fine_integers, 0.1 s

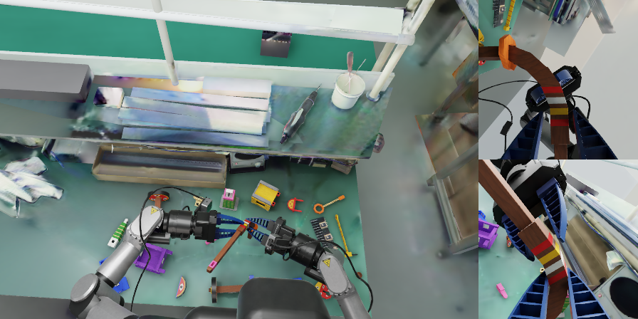R 368 16 272, 42 89 -17, 83 -30 46, 20. L 342 49 302, 2 -100 -9, 50 -7 86, 35. Camera 57 56 1356, 45 1 -89, 6 -100 2
36784,1640,27210,-14710,-15483,-17031,1997,34220,4854,30181,16116,4503,-3763,3467

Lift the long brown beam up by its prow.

37189,-1636,27838,-15632,-15022,-17546,660,34083,6800,30212,16175,4600,-3698,3456
